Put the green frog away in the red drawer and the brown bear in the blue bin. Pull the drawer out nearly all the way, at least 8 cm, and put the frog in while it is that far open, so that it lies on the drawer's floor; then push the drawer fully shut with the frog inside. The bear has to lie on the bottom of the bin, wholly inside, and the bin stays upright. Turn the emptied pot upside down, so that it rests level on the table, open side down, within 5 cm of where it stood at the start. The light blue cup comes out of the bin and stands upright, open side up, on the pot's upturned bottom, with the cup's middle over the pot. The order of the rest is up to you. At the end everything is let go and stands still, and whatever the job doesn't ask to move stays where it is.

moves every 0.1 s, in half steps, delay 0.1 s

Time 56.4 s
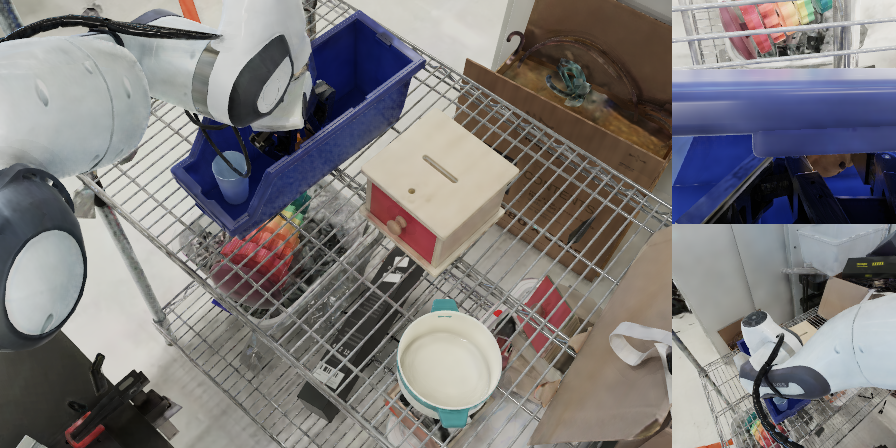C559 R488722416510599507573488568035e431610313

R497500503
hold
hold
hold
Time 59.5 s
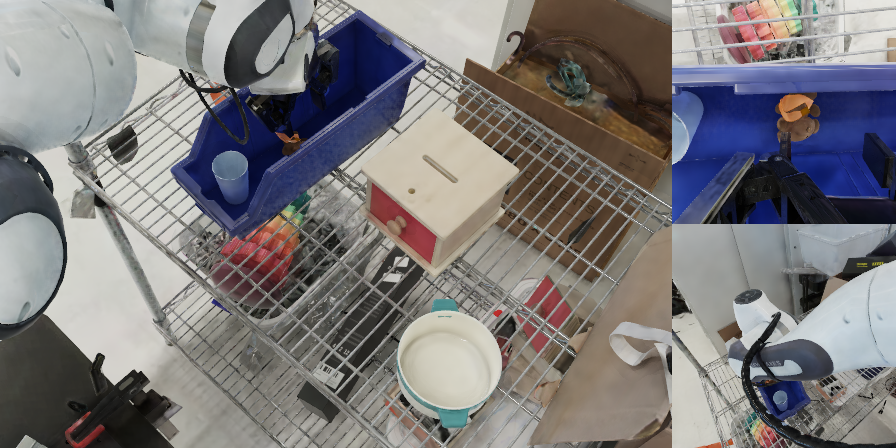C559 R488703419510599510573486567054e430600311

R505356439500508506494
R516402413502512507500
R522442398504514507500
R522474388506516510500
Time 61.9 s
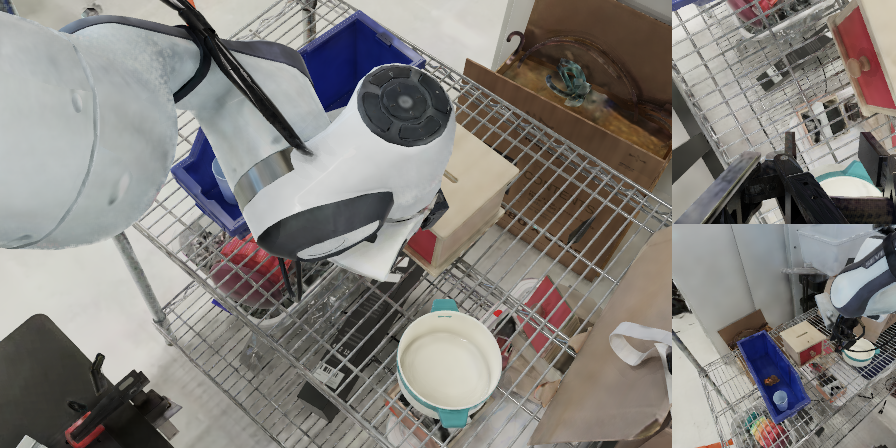C559 R513689357499597523594493534048e437559281

R522498446512508501500
R525498442511508499500
R525498440513510499500
R530500431513512499500
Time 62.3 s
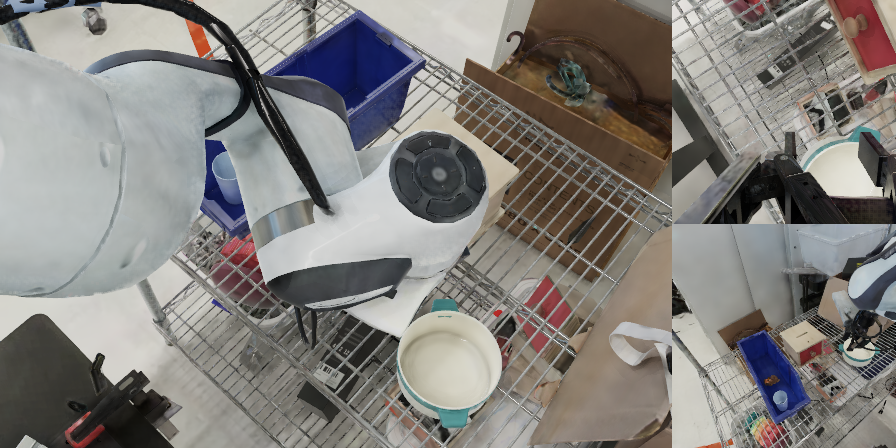C559 R517690346498597526596494528048e439558277

R524498446511508499500
R527498441511510499500
R530498439510510501500
R532500432512512501500
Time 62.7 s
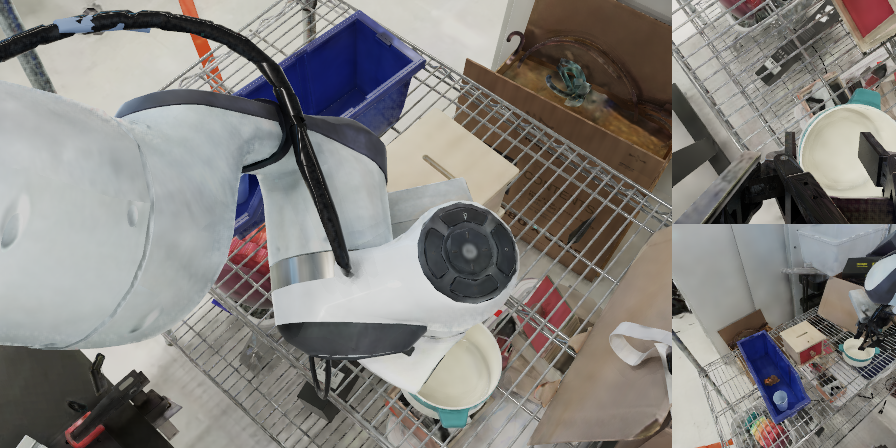C559 R521692336498595530597496522048e442557273

R528498447511508499500
R529500443510510501500
R528500439510510501500
R532502432512512501500
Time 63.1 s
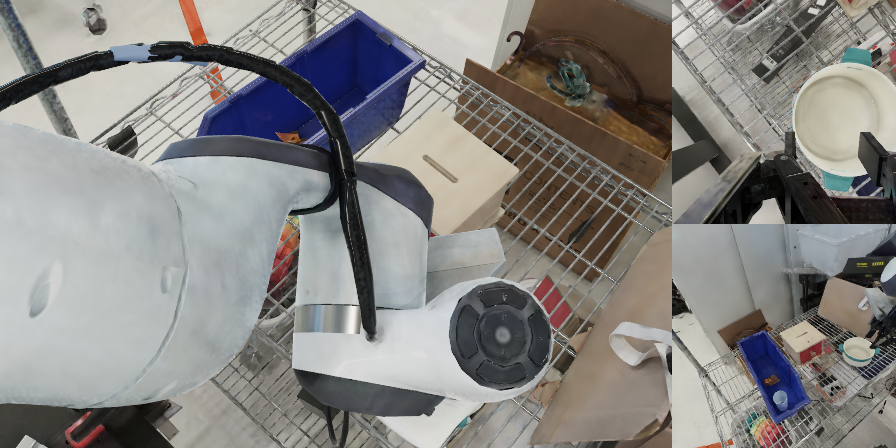C559 R525694326498594533599496516048e444557270

R524498446510508501500
R526504447510508502500
R524510455510510502500
R525514459510510502500
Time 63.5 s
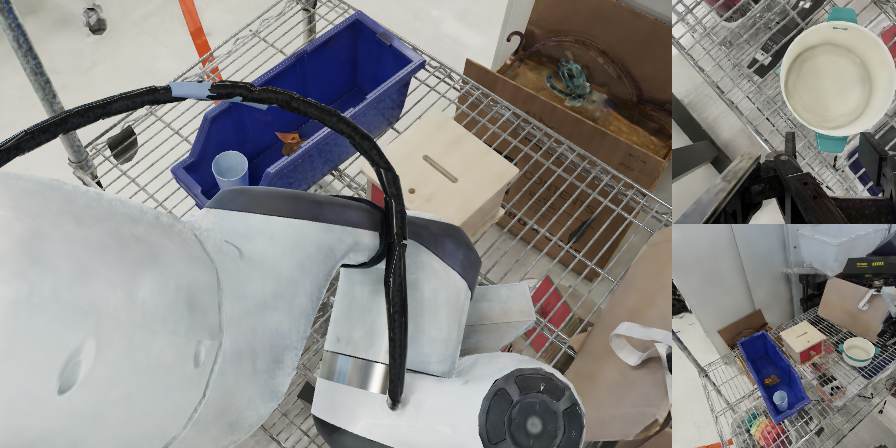C559 R530696315499593536600498509048e447557266

R524518461510508502500
R522520471508506502500
R520526486506504501500
R516530500
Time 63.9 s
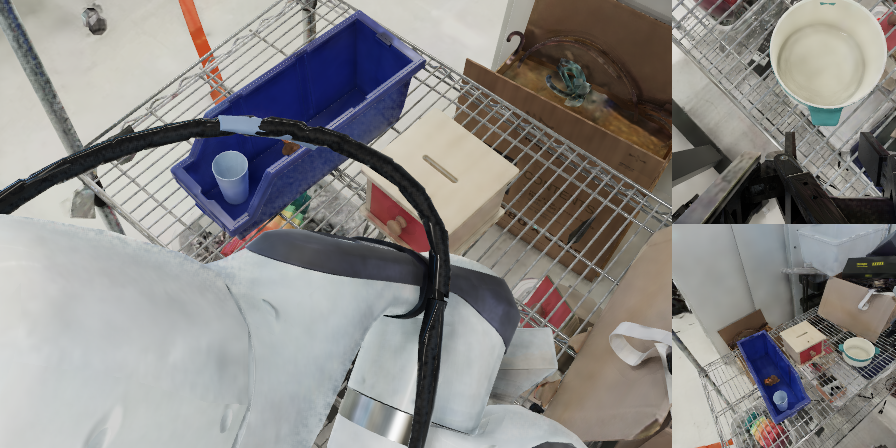C559 R532697308499592540600500504048e450557263

R516530510504502499500
R517530513
R524528512505502497500
R529528509
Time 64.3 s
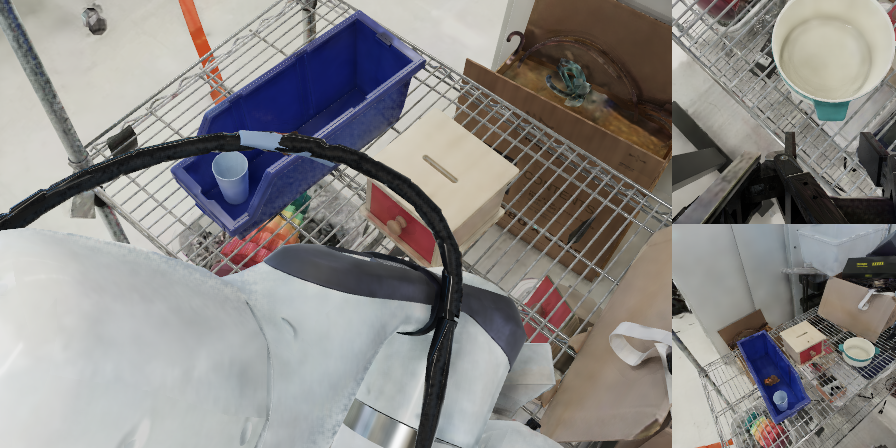C559 R531700307497591541600502502048e451558263

R531528508503504497500
R531524508
R529520509
R526514511
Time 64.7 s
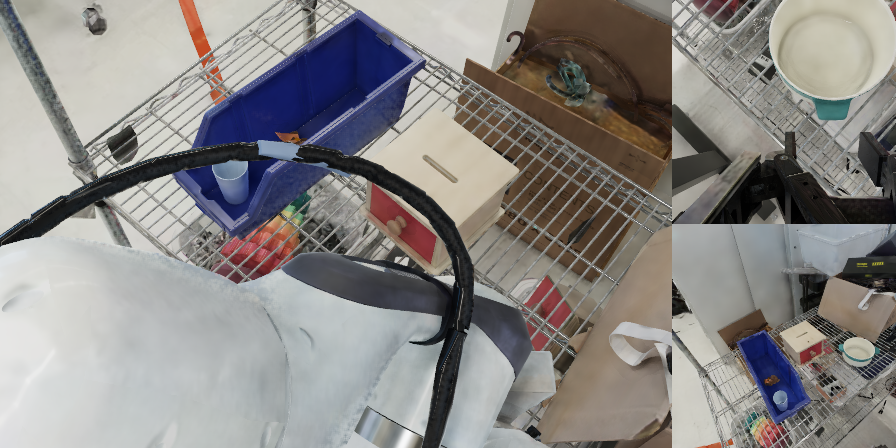C559 R531703307497591542600503501048e453560263

R526510511501500494500
R527508509501500494500
R527508509501500494500
R523510506
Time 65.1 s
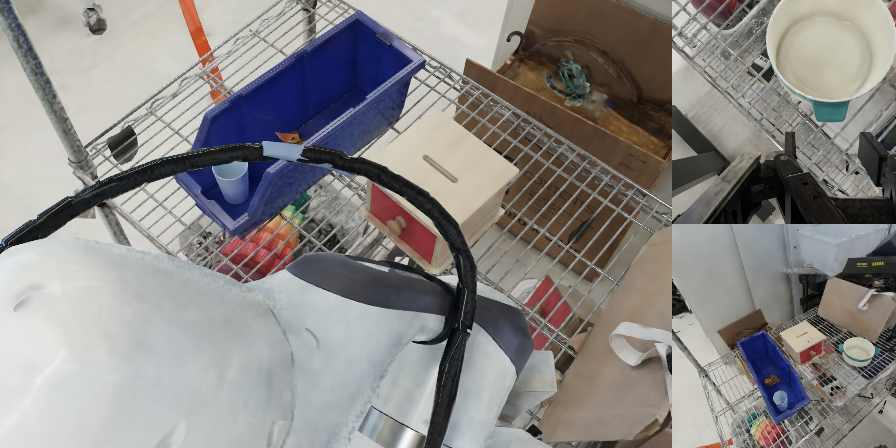C559 R532703307498591542600502501048e454560264

R516510504
R508508502
R504502501
hold
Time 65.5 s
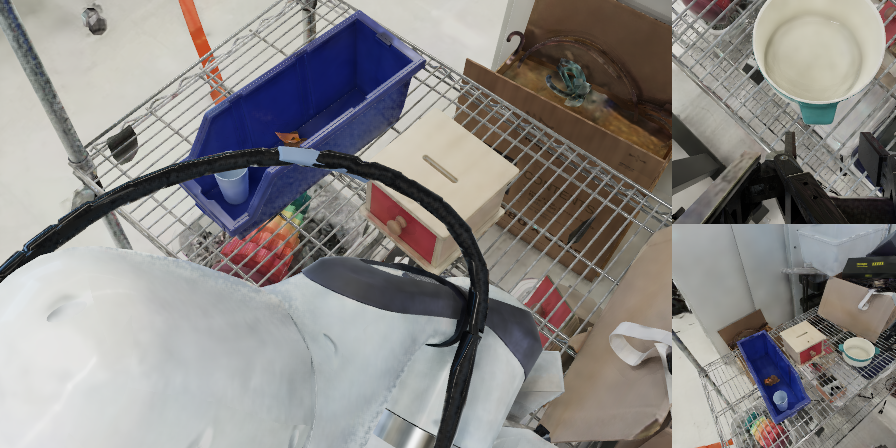C559 R535705308499591542600500501048e456562264

R498496500
R496496499
R496496499
R496496499
R496496499
R496496499
R496496499
R496496499
R494518507
R492540516
R492560525
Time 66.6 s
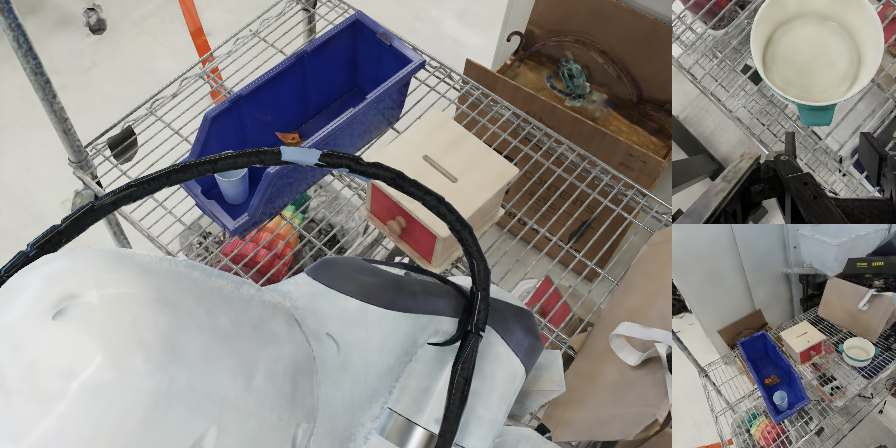C559 R535705309499590543600500501048e456563264

R493578529
R499566520
R507548514
R515528508
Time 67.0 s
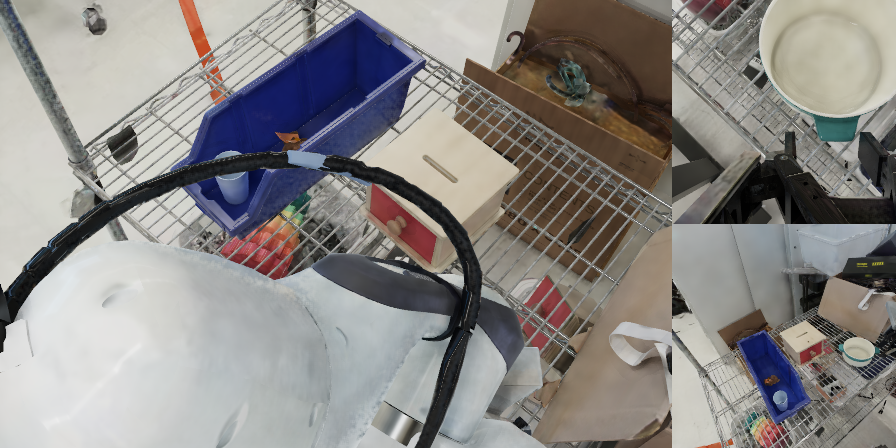C559 R532713312499591542600501501048e458566266

R516514504
R516508504
R512508503
R510510502
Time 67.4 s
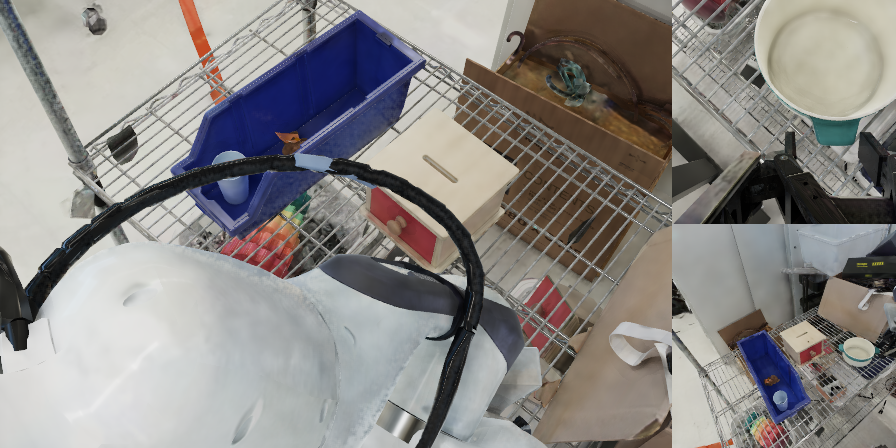C559 R533714312499591542600500501048e459568267

R506510501
R502508500
R500504500
R500500500500502500460
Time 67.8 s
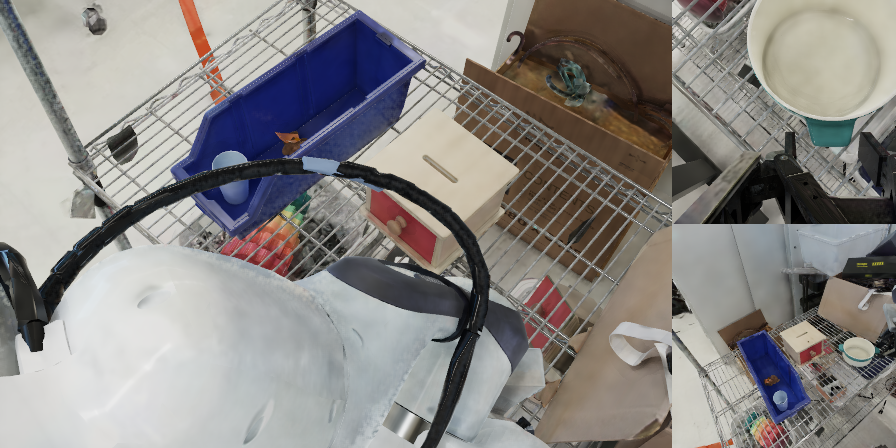C559 R534715313499591542600500501048e460569268

R500498500500502500460
R500496500500500500460
R498496501500500500465
R498496501500500500474
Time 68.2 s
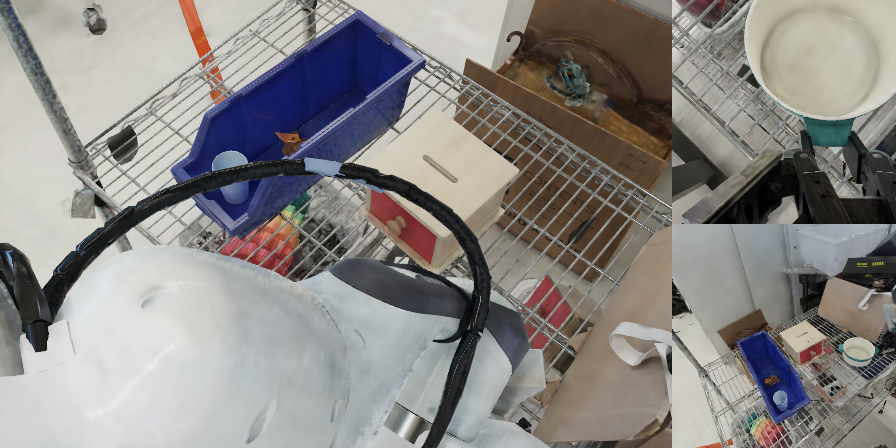C559 R534716313500591542600500501025e460569268

R498498500500500500475
R498498500500500500475
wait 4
R498472500498500500490
R498446500496500501490
R496406499494498500490
R493372496489496501490
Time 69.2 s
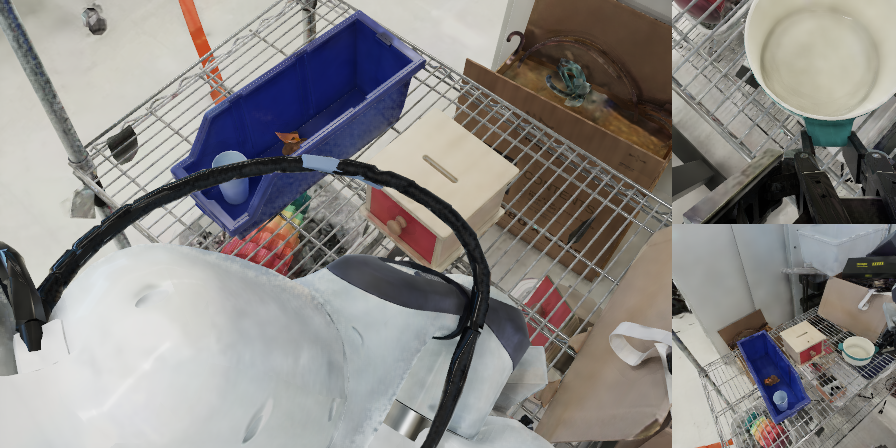C559 R535713313500591542600499501025e459568267

R485354494481494503490
R475350494474492504490
R471378493464490505490
R471410493455488505490
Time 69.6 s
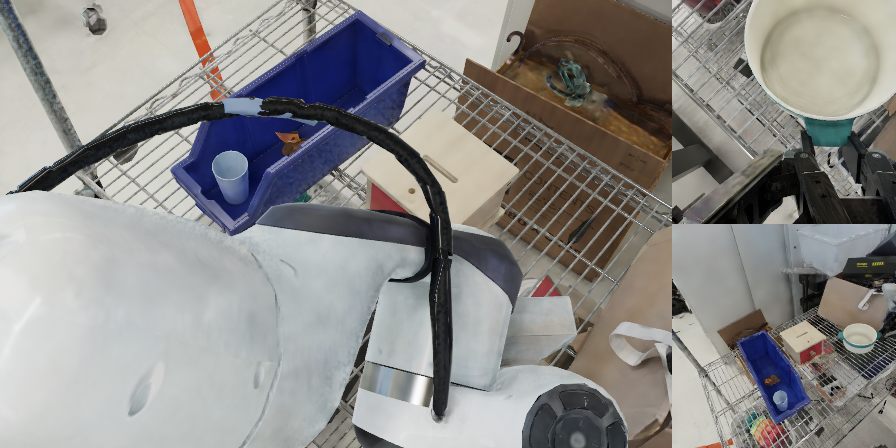C559 R538695314501594535600497505025e451560267

R475444492449488506490
R487466493445488505490
R500476494444488500490
R512480495443486498490
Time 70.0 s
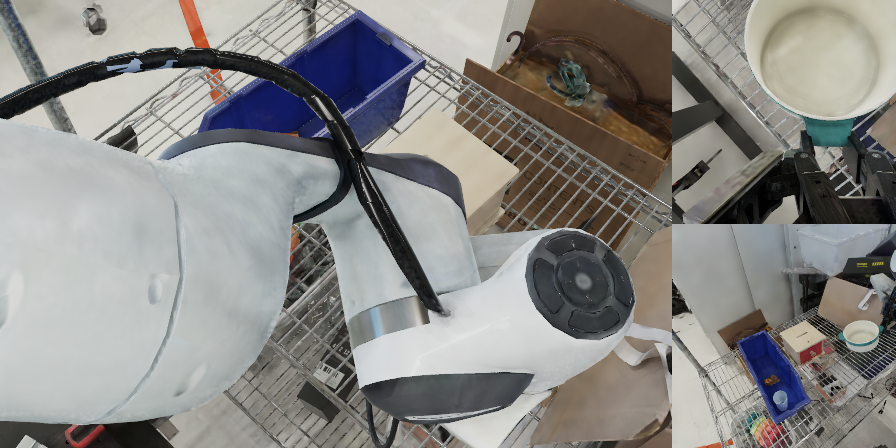C559 R534685315498599513599501513025e443556269

R518484494444486494490
R522488495442486492490
R526488494441486489490
R526486494442484485490
